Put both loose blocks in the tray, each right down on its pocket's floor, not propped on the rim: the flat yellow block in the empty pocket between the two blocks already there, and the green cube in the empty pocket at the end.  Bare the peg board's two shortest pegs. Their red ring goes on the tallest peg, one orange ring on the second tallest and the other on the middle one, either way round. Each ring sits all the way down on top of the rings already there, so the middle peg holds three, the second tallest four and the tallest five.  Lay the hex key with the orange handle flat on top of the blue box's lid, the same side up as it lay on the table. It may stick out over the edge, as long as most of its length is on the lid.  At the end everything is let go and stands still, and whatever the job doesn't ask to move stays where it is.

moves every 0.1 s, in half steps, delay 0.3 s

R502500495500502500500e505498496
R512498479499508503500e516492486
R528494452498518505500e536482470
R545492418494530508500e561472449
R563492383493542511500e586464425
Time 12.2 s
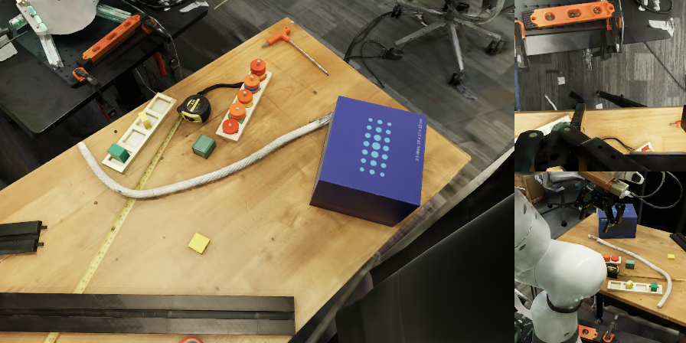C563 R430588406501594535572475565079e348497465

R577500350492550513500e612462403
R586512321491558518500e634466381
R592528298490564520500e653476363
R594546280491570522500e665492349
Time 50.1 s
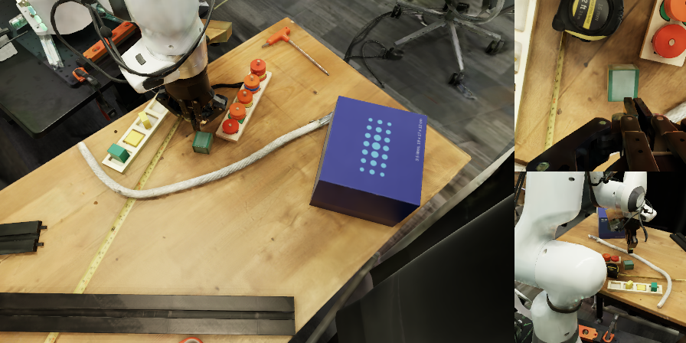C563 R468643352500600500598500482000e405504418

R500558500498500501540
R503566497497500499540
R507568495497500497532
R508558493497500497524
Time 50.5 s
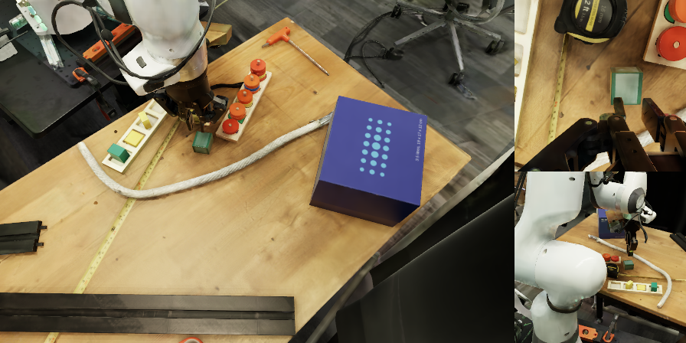C563 R467647353499600502598502482026e406505416

R510548492497500497516
R512536492497500497508
R513526493
R511518494
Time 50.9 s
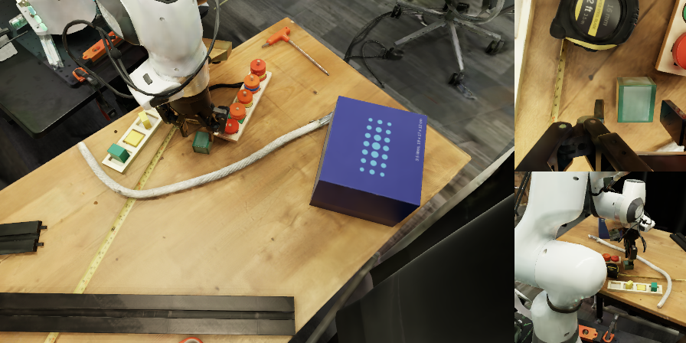C563 R466656353498600502598503481057e410509413

R511512496496500495500
R509508497496500495500
R509506497496500495500
R510504499
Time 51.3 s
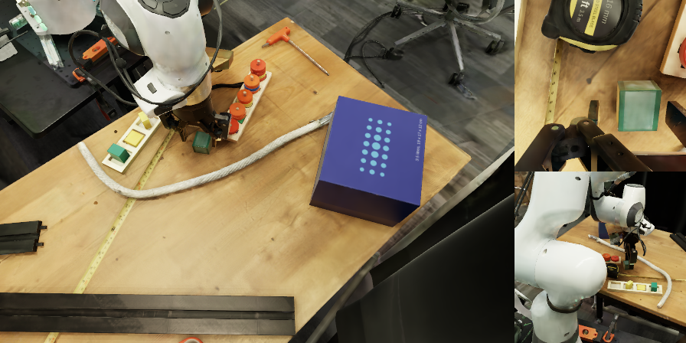C563 R466659353497600502598503481057e412511411

R508504499
R506504500
R503504503
R501502504
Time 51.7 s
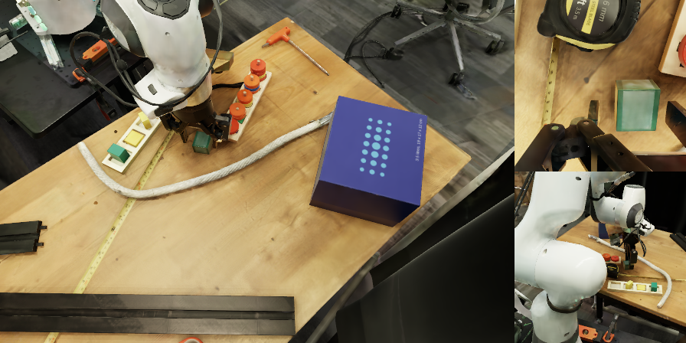C563 R467659352498600501598502481057e412511411

hold
R497498503
R494498502
R494498502
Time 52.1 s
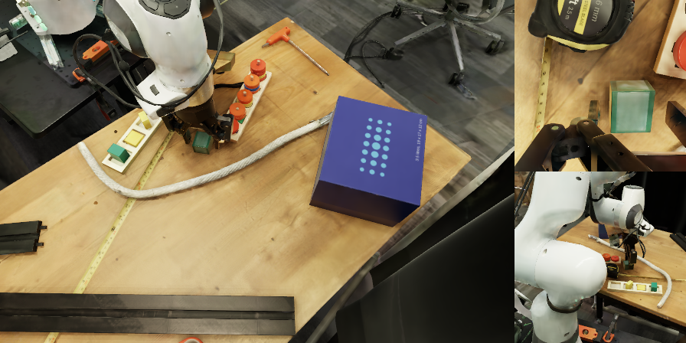C563 R468660352499600500598501482057e413512411

R496498501
R498496501
R498496501
R500496500
R500496500
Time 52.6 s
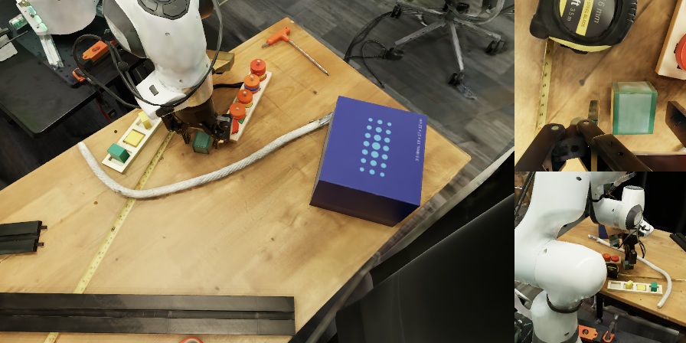C563 R468660352500600500598500481057e412512411

R500496500500500500460
R500496500500500500460
R498496501500500500460
R498498501500500500460
R499498503500500500462
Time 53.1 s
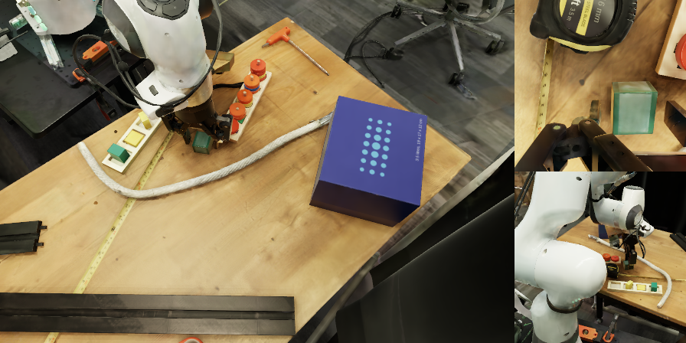C563 R468660352500600500598500481047e412512411

R499500503500500500466
R499500503500500500466
R500500500500500500466
hold
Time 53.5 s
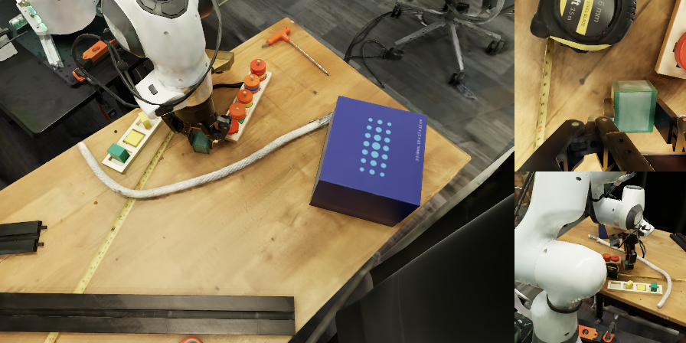C563 R468660352500600500598500481034e412511411

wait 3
R500496500
R500490500
R500476500
R500464500
R495446504
R490434508503502503490
R476418521503508503490
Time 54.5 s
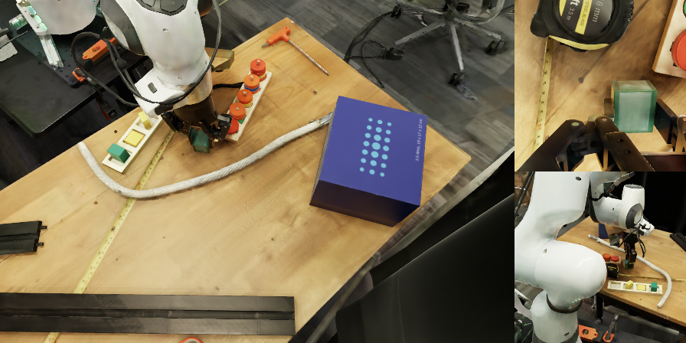C563 R468658352501600499598499481034e411510412

R464408530504514505490
R436414554502520506490
R416424574502524506490
R396452596502526506490
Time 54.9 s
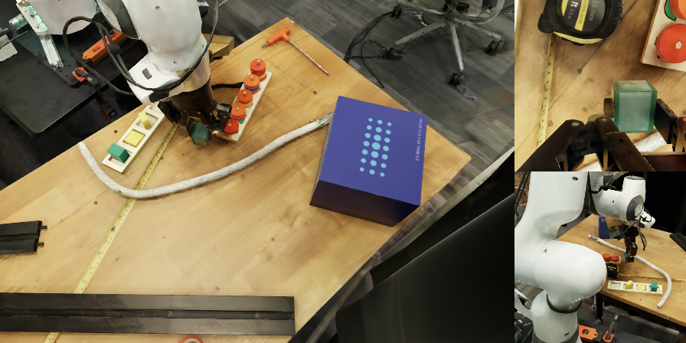C563 R468648353502600500598498480034e406505417

R384472609500526506490
R387498606499524504490
R397514593497524503490
R423532570496522501490
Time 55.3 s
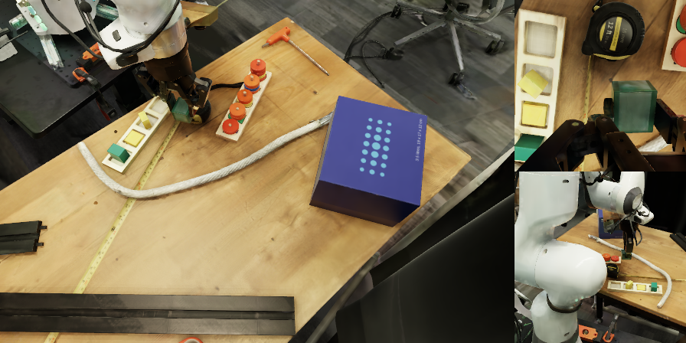C563 R456640363501600501595500468034e395498425

R443546550496518501490
R469552526496514501490
R484556510496510501490
R497552497496506501490
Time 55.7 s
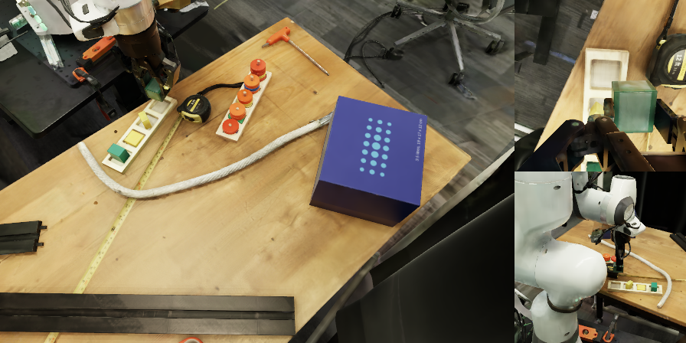C563 R443644376500600502591501459034e388494431

R504550492
R507544491
R507536491
R509528490
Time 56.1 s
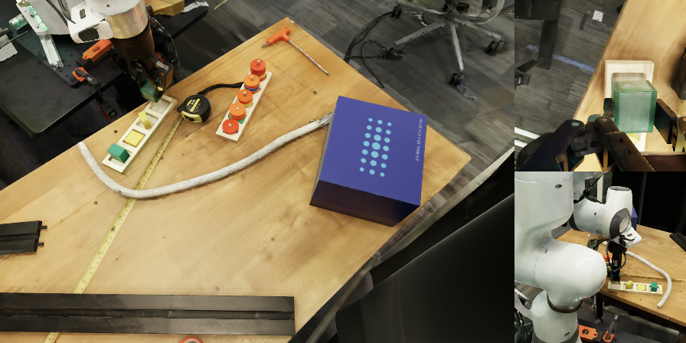C563 R440650379500600501590500457034e390495430

R511520490
R513516489
R513512489
R513510489
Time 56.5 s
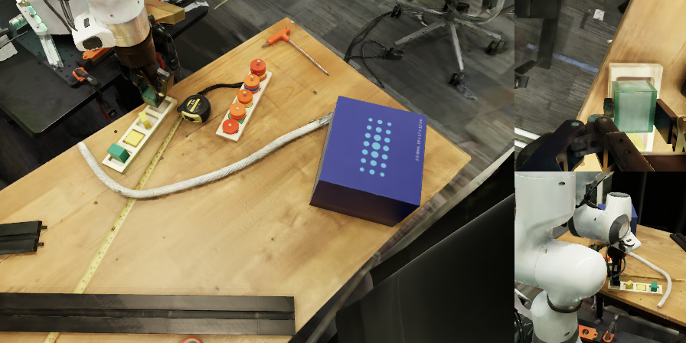C563 R439654379500600500590500457034e394497427

R513510489
R513508489
R511508490
R508508493
R504506494
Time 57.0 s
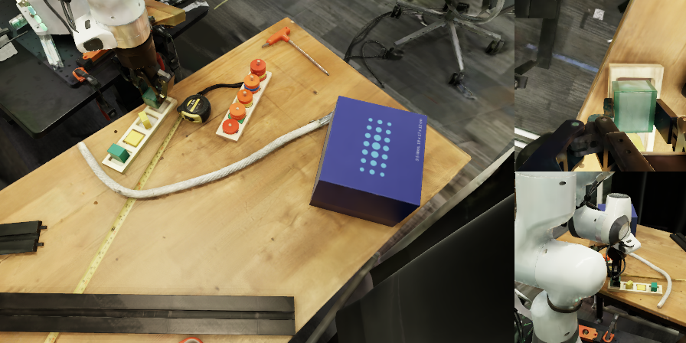C563 R440654379500600500590500456034e395497426

R501502496
hold
hold
R499496503
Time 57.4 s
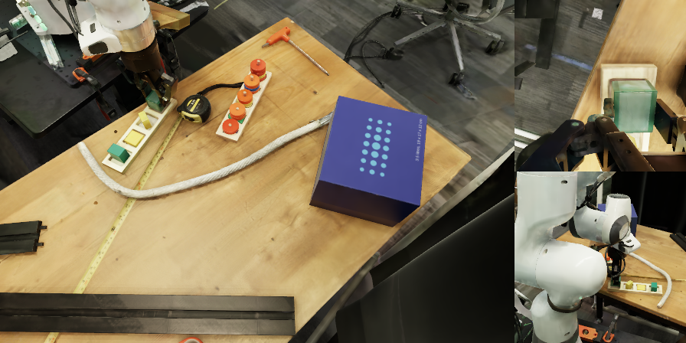C563 R441656378499600500589501455034e396498425

R499496503
R499496503
R499496503
R499496503
R499496503
R499496503
R499496503
R497496503
R497498503
R498500505
R498502505
R497504503
R499504503
R498506501
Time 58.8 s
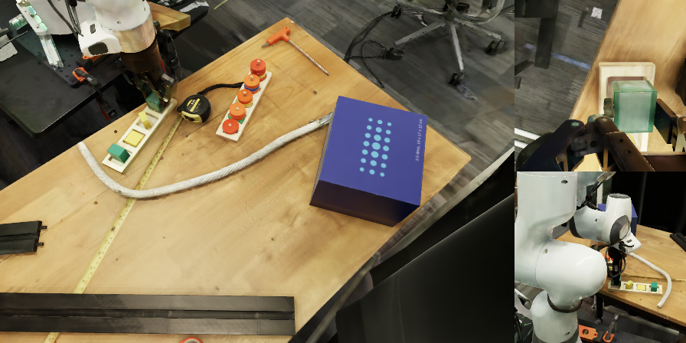C563 R441655377500600500589500455034e396498425

R500506500
R500506500
R500506500
R502508499
R502508499
R502506499
R502506499
R502506499
R502506499
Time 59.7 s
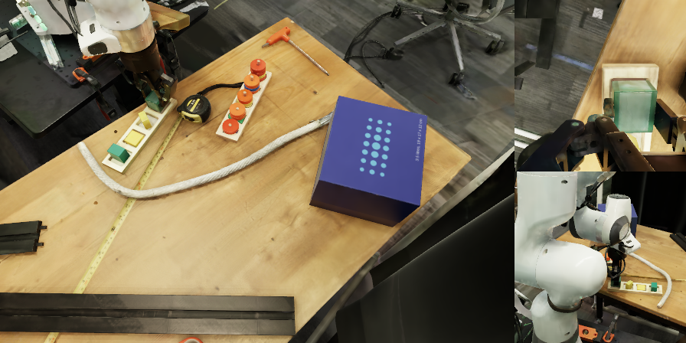C563 R441656378499600500589500455034e397498425

R502506499
hold
hold
hold
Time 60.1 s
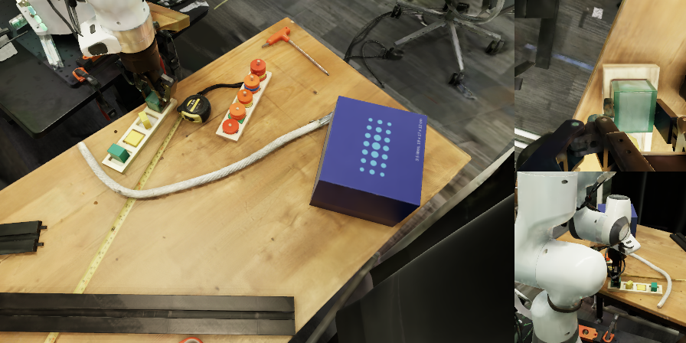C563 R441656378499600500589500455034e397498425

R501498496
R501498496
R501498496
hold
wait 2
